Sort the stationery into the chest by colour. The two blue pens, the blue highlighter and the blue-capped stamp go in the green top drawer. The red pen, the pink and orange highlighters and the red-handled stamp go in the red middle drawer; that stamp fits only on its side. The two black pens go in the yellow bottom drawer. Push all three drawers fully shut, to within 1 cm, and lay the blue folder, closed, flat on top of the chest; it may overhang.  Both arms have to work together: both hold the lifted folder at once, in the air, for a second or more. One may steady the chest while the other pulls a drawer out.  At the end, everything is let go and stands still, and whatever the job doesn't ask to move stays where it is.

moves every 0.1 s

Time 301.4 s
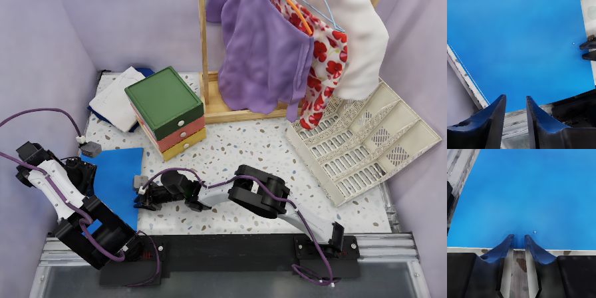C561 R424733326404527489489499599016 L396714332516593533595496468026

R492516508500504495500
R491516508500505495500
R492516507500505495500
R491516508500505494500
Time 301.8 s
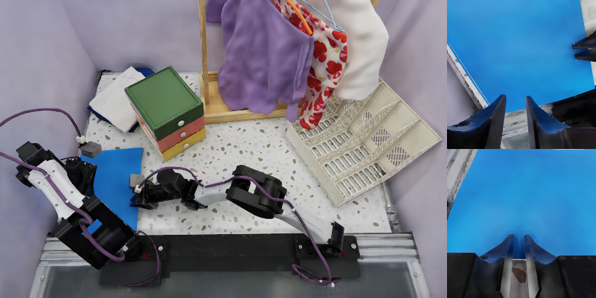C561 R421733328404527490489499599016 L396714332516593533595496468026

R491516507500505494500
R491516506500505494500
R491516505500505495500
R490516504500505495500
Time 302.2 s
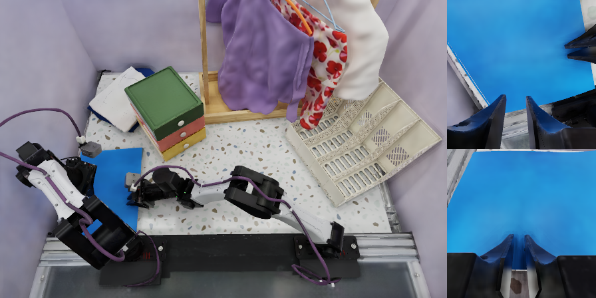C561 R418733329404527490490499599016 L396714332516593533595496468026

R490516503500505495500
R493516502500505495500
R494516501500505495500
R493516501500505495500
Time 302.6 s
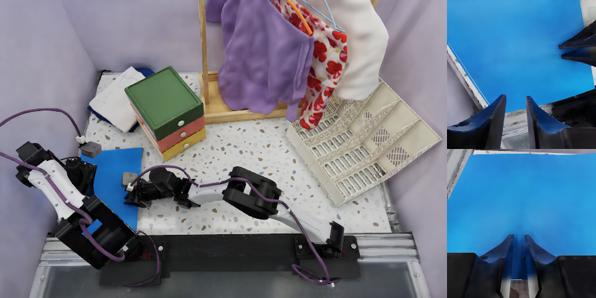C561 R415733329404527491491499600016 L396714332516593533595496468026

R493516501500505495500
R495515500500504495500
R498514500500504496500
R499513500500503496500
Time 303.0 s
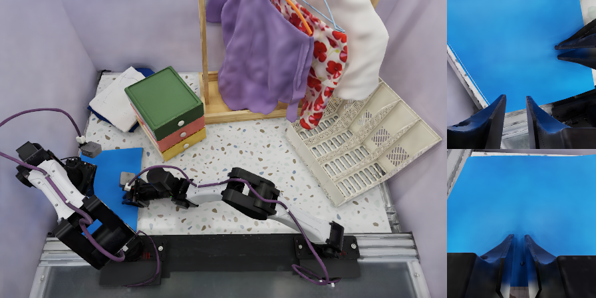C561 R414733330404527492492499600016 L396714332516593533595496468026

R499513499500503496500
R499513499500503496500
R499513499500503496500
R498513499500503496500
R499513500500503496500
R499513500500503496500
R499513499500503496500
R499513499500503496500
R499513499500503496500
R499513499500503496500
R499513499500503496500
R499513499500503496500
R499513499500503496500
R499513499500503496500
R500506499500503495500
R501500499499503494500
R501492499499503494500
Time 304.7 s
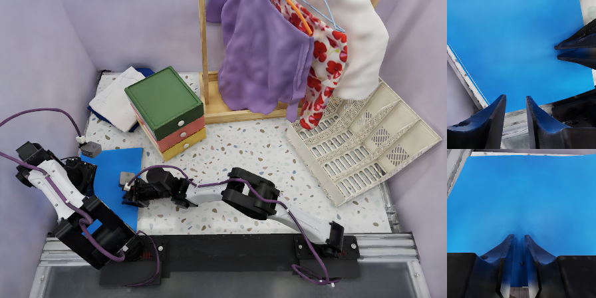C561 R414733330404528492492499600016 L396714332516593533595496468026

R502483499500503495500
R505476499500504497500
R507470499501504499500
R514467498502504503500
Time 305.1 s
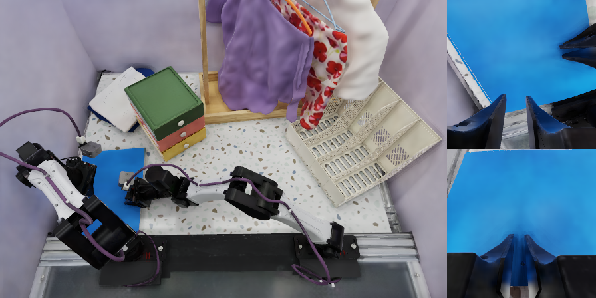C561 R417734329406534493493501600016 L396714332516593533595496468026

R519464497503505507500
R523464497503505508500
R522463498504505509500
R520465499504505510500
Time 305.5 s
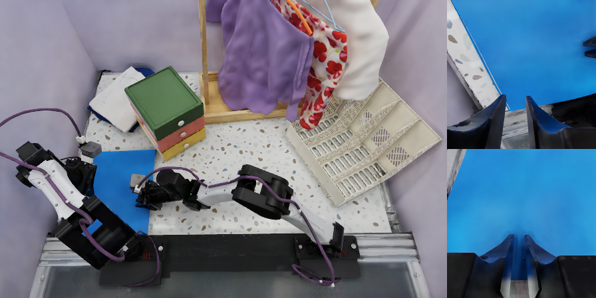C561 R427734327407536495495501600016 L396714332516593533595496468026

R519466500503505510500
R512472501503505509500
R505478502503504509500
R499485504503504508500
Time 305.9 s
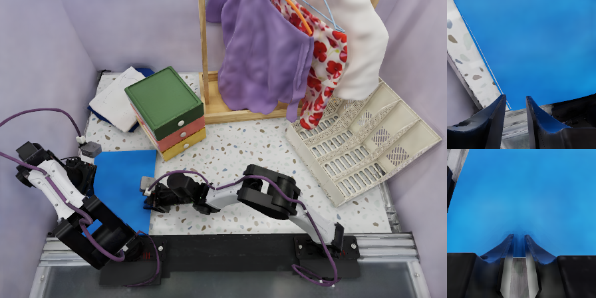C561 R433733326406534497497501600016 L396714332516593533595496468026

R497489504502503507500
R496491504502503506500
R496494504502503505500
R496497504501503504500
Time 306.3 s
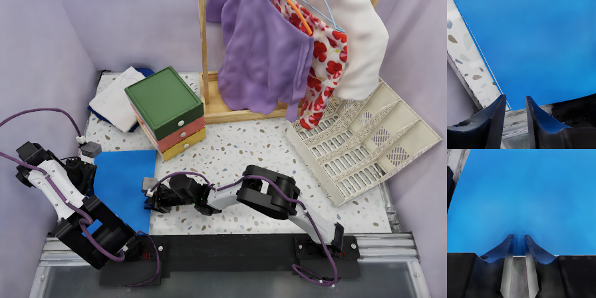C561 R433733326405532497497500600016 L396714332516593533595496468026

R496500504501503504500
R497503504501503503500
R498503503501503503500
R499505503500503501500
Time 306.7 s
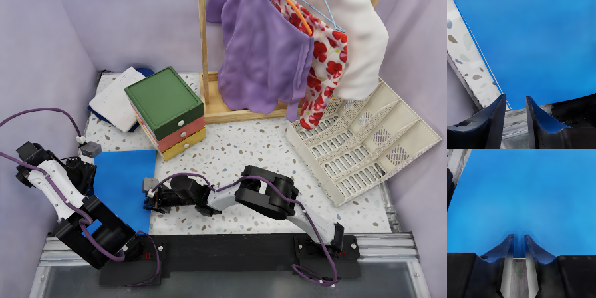C561 R433733326404529497497499600016 L396714332516593533595496468026

R500507503500503499500
R501507502500503498500
R501507502500503498500
R501507502500503498500
R501507502500503498500
R501507503500503498500
R501507502500503498500
R501507503500503498500
R501507503500503498500
R501507502500503498500
R501507502500503498500
R501507502500503498500
R501507503500503498500
R501507502500503498500
R501507502500503498500
R501507503500503498500
R501507503500503498500
R501507502500503498500
R501503502500503497500
R501499501499503496500
R500493501499503496500
R500487500499503496500
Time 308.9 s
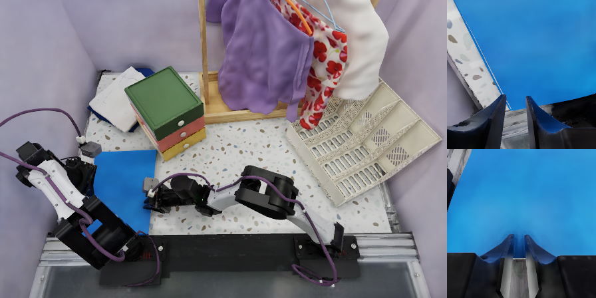C561 R433733326405530497497499600016 L396714332516593533595496468026

R500477500499503495500
R500466500499503496500
R499455500500503497500
R496443500
